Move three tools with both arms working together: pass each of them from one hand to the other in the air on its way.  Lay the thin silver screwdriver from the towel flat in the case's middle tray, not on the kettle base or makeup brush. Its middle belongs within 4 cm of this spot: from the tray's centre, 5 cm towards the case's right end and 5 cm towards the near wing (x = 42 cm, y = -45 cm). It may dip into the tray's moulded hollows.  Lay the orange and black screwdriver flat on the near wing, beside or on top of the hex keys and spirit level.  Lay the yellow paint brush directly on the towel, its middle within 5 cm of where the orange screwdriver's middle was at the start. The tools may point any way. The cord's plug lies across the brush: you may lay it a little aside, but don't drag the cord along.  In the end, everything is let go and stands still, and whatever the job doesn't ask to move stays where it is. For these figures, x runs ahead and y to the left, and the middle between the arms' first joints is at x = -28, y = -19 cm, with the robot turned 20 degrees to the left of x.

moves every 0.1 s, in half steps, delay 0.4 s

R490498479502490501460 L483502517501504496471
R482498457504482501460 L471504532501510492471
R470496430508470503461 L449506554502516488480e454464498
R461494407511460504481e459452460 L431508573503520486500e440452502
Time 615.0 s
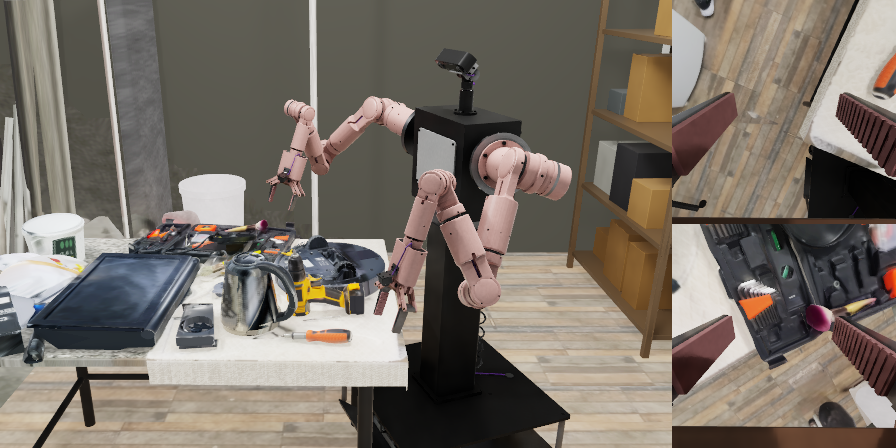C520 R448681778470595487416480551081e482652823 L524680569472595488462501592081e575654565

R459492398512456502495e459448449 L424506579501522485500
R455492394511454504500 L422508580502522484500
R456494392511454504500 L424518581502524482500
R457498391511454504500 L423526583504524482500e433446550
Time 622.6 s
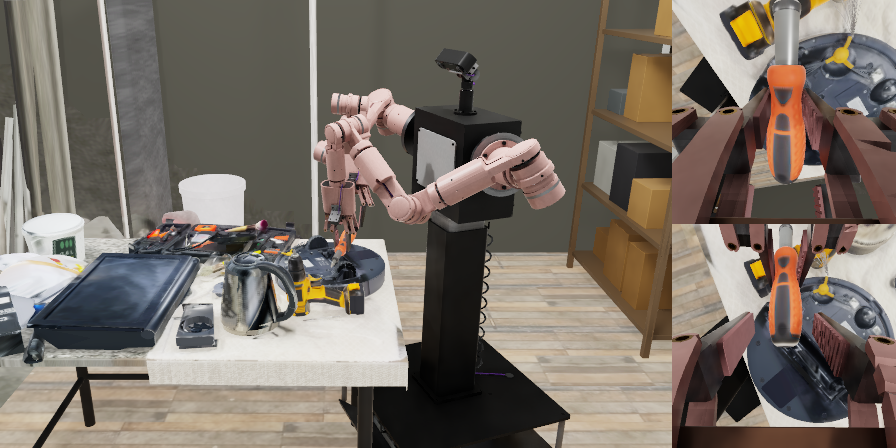C520 R507662677488594468406500533053e506631745 L503671665508598519406501534026e538627621

R500504500500500500460
R500500500500500500460
R500500500500500500468
R500500500500500500468
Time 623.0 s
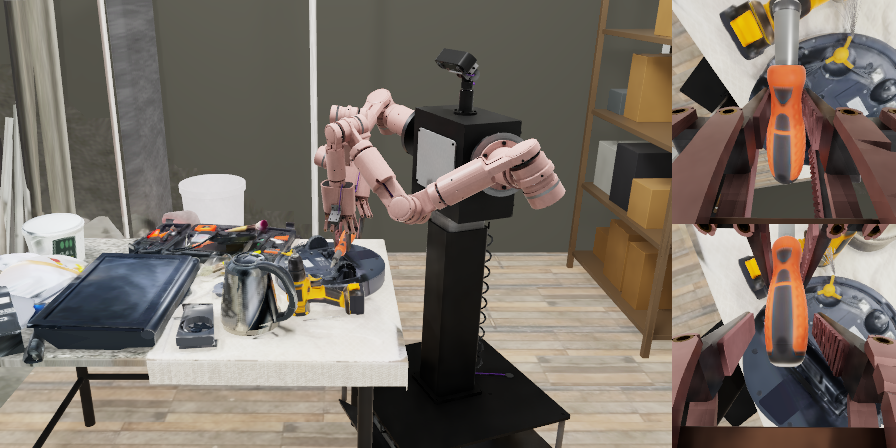C520 R507668676488594468406500534040e506635746 L503671665508598519406501534026e538627621

R500500500500500500468
hold
hold
hold
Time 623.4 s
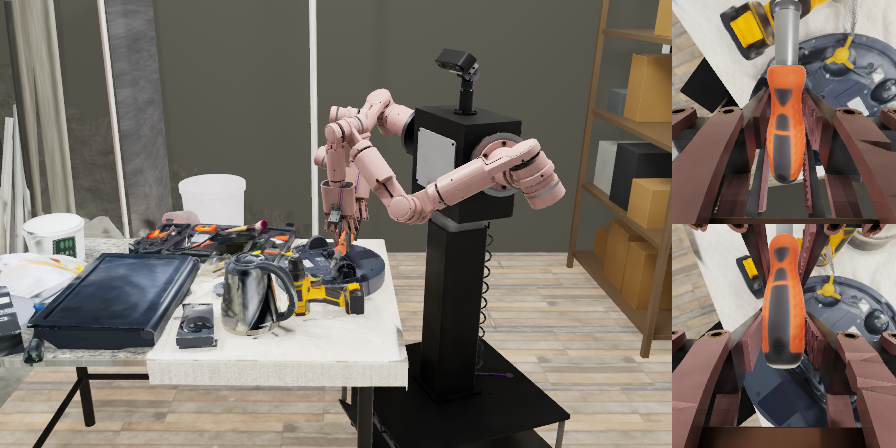C520 R506668676488594468406499534033e506635746 L503671665508598519406501534026e538627621

hold
L500500500500500500519
L500500500500500500519
L500498500502500501516
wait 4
L494478487501510504500
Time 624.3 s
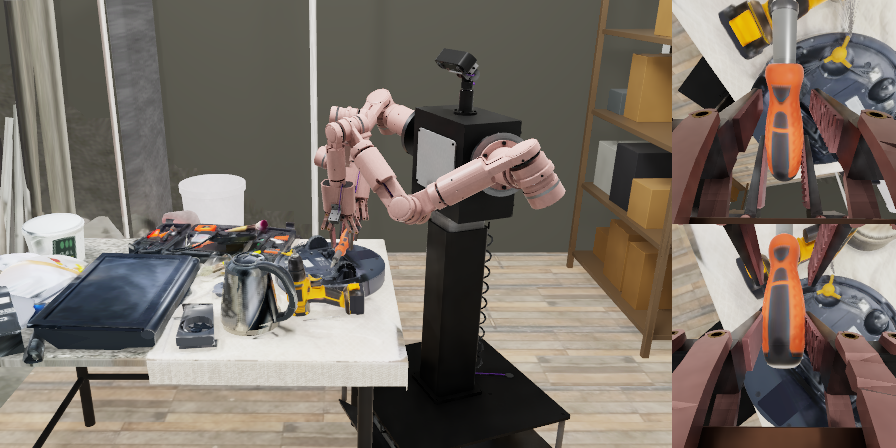C520 R506668676488594468406499534033e506635746 L502670665507598519406500534043e538626621

L491456473499522508500
R486500520 L478468439502536513489
R472500541498498499490 L468486407503548516489
R452502568497496501490 L467520397502550518493
R437502590495494502490 L466548396503550520500
R429504602495494502490 L469580416502550518500
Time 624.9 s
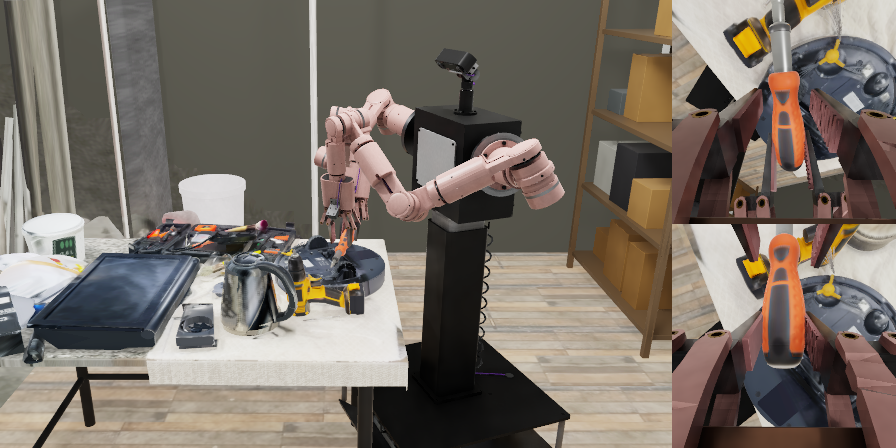C520 R505668677488594467406499533033e504637749 L500665659504598519414494551040e537625615

R426504605495494502490 L470602436500552517500
R423504606495494502490 L477608468501548515500
R425504607496494501490e436516613 L485610488502540513500
R427504607496496501490e440508625 L489584496501530509500
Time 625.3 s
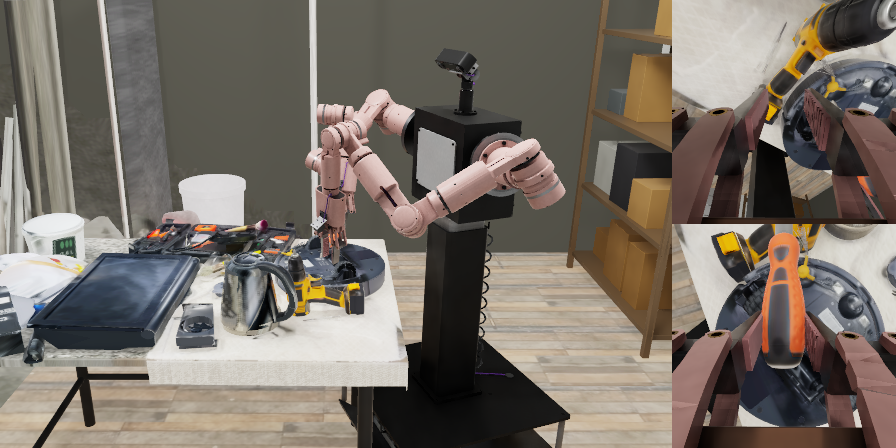C520 R494668695489592463404500528033e494643761 L492674638498598521443482580032e539629598

R425504611495496502490 L494556498501520504500
R426504609496494501490 L498526499501510503500
R424504609497496501490 L500508500
R427510607497496503490e492498638 L500502500
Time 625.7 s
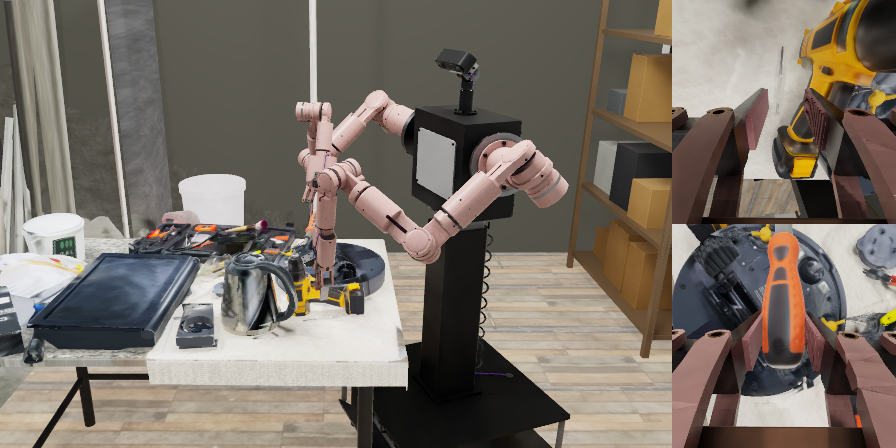C520 R479669718491591459403501522033e483647783 L488696634496597523474477594032e545638590

R429518606496496501490e508498637
R433538608496494499490
R435550602496494501490
R446574589496494501490
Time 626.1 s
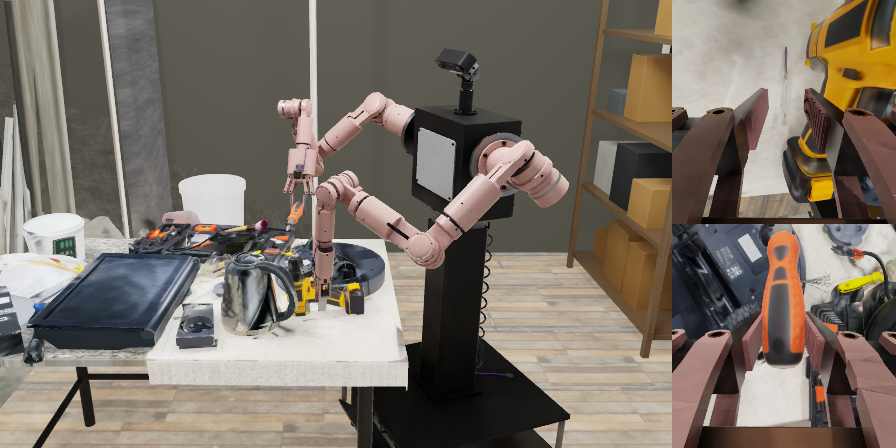C520 R463669740492589454401500517033e479649809 L487699634495597524478476595032e546640590

R458594574494494500490
R469584555494496498490
R481576540
R491560520
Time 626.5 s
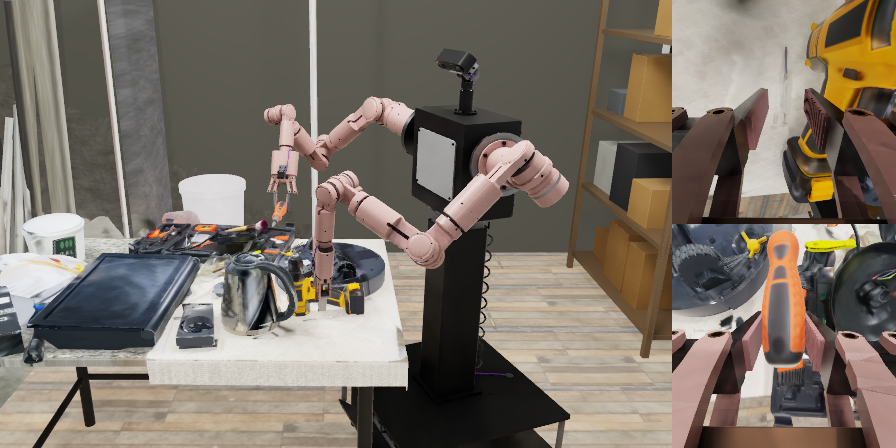C520 R449679760494586450401499510033e485652832 L487699634495597524478476595032e546640590

R501548504
R502534501
R502524501
R502512501500498500518
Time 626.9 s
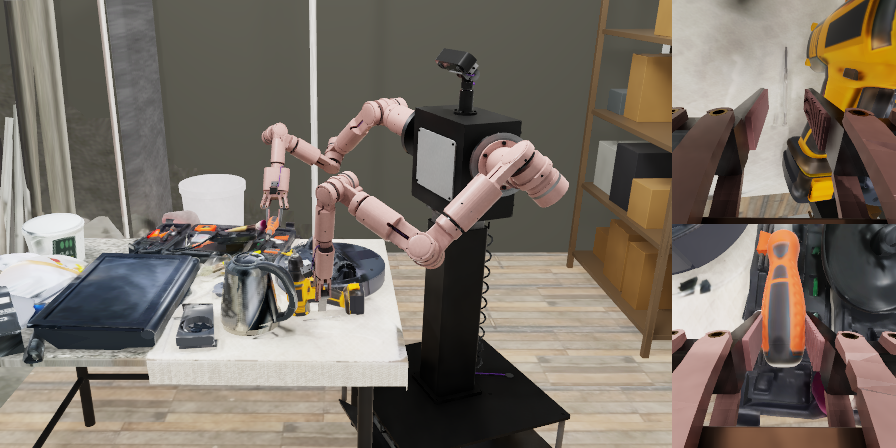C520 R444696769496585448400500508033e494657839 L487699634495597524478476595032e546640589

R502504501500498500518
R500502500500500500516
hold
hold
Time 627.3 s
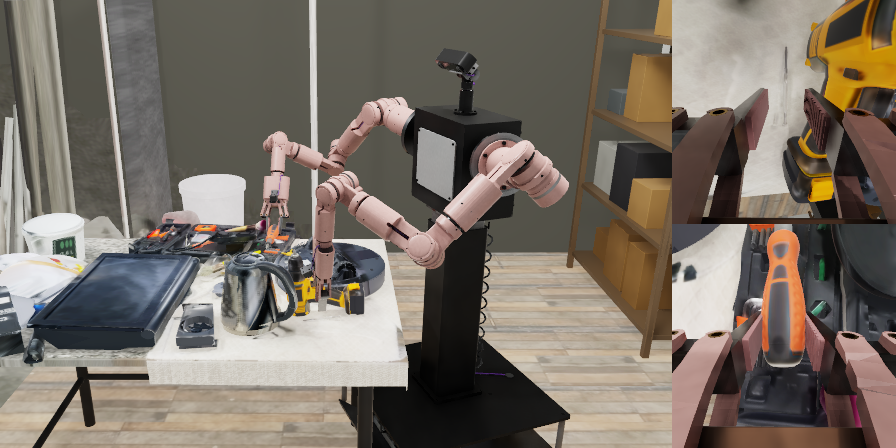C520 R444701769496585448400500507033e497659839 L487699634495597524478476595032e546640589

hold
hold
hold
hold
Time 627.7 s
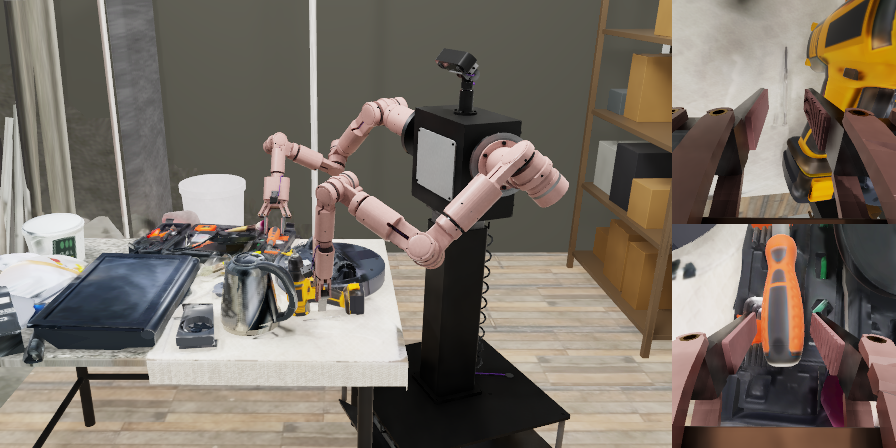C520 R444701769496585448400500507049e497659839 L487699634495597524478476595032e546640590

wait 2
L497516503498500499481
L495534507498500499481
L497536508498500499488
L499534508
L499528508
L501520504
L499512502
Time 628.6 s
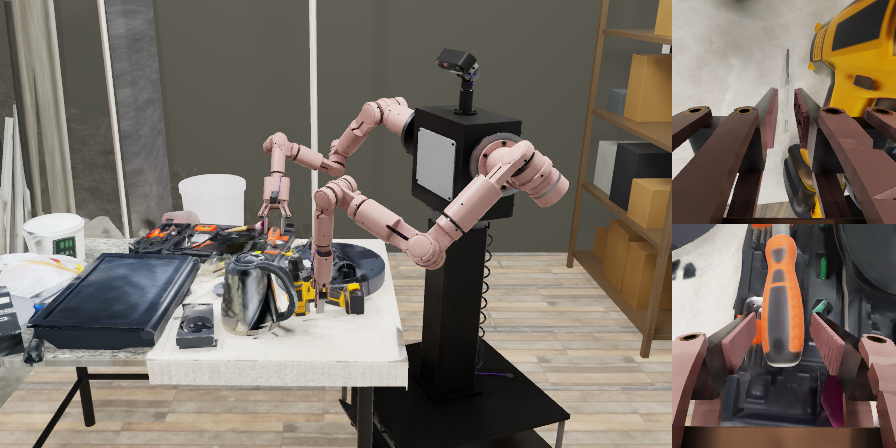C520 R444701769496585448400500507049e497659839 L486704635495597522478477595014e546641591

L499510502
L501506503
L502502501
hold
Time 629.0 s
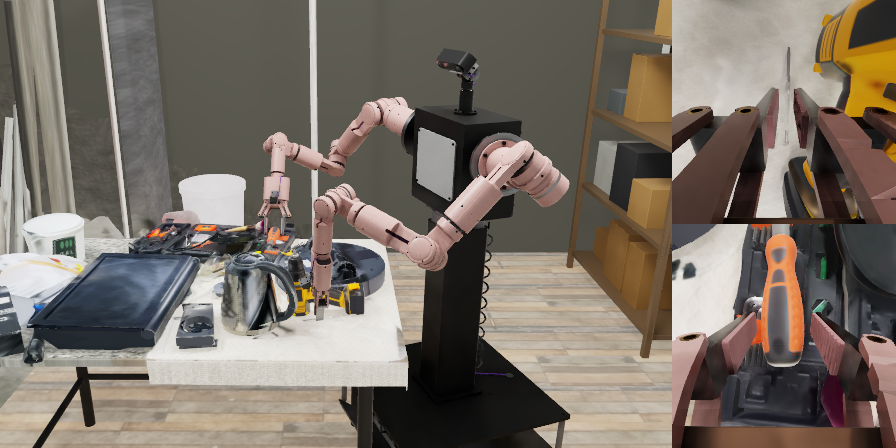C520 R444701769496585448400500507049e497659839 L486709636495597522478477595014e547643592

hold
hold
hold
L500502500
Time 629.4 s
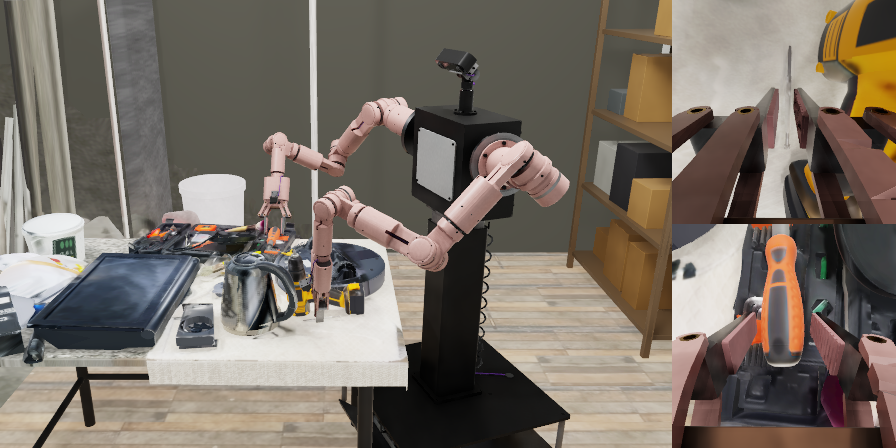C520 R444701769496585448400500507049e497659839 L486710636495597522478477595014e546643593

L501502496492500499500
L503502492486500497500
L502500490481500495500
L501500485474500495500
L499498491478502496500
L500498494484500496500
L501500498492500499500
hold
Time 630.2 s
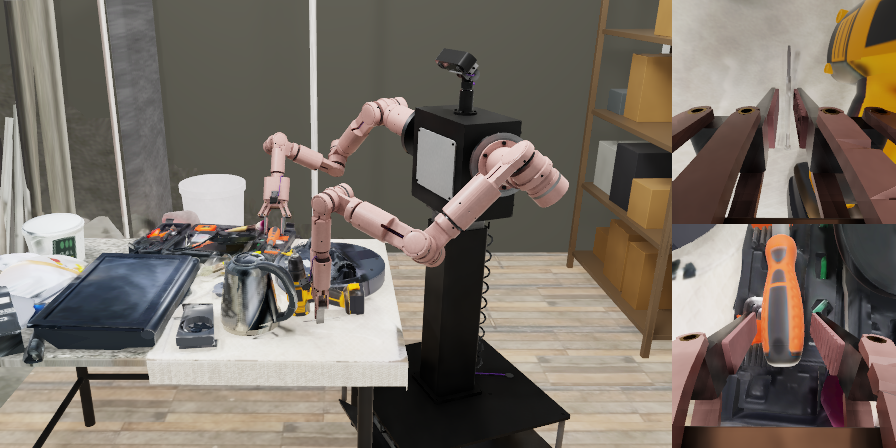C520 R444701769496585448400500507049e497659839 L487710634498600508477492597013e544640597

hold
hold
hold
L500500500500500500495
